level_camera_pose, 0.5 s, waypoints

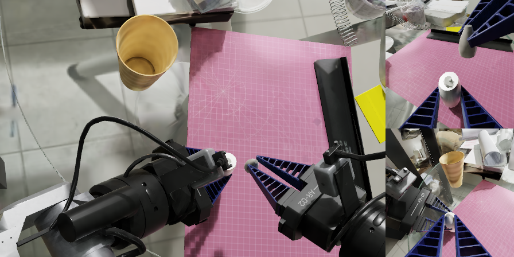R 267 761 130, -65 49 59, 72 15 67, 18. L 240 850 141, 82 41 40, 44 0 -90, 34. Camera 915, 22 95 22, 97 -22 0
R567690283435549559572515567018 L560712285582541540544500410034

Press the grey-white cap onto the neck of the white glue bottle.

R561689283420508559559495581000 L560712285582541540544500410000
